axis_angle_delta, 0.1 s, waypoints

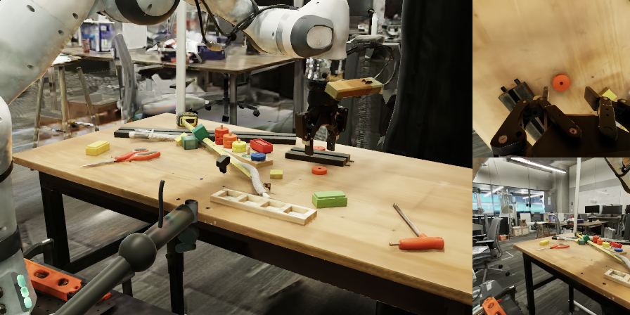R 694 -255 57, 0 0 -100, -93 36 0, 60. Camera -446 -809 437, 78 54 -30, 57 -82 0

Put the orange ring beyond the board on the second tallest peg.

position: 0.3 0.1 0.1; rotation: -0.37 0.02 0.93 0.2; gripper: 5.9
